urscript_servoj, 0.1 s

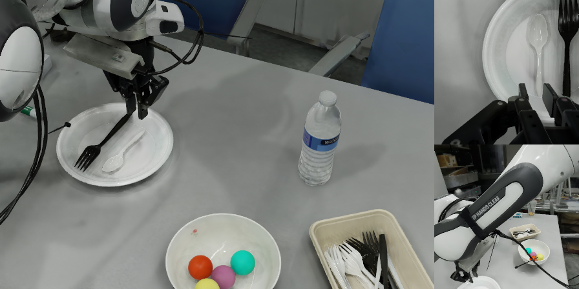R joints 19 47 4 -80 -4 122 18, 659 263 108, -8 -3 -100, -11 99 -2, 24. Camera 105 -353 835, 56 43 -71, 61 -79 0
servoj([0.3242, 0.8176, 0.0717, -1.3961, -0.0627, 2.1341, 0.3066])
rq_move(186)

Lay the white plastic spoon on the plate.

servoj([0.3116, 0.7780, 0.0833, -1.4571, -0.0532, 2.1538, 0.2831])
rq_move(185)
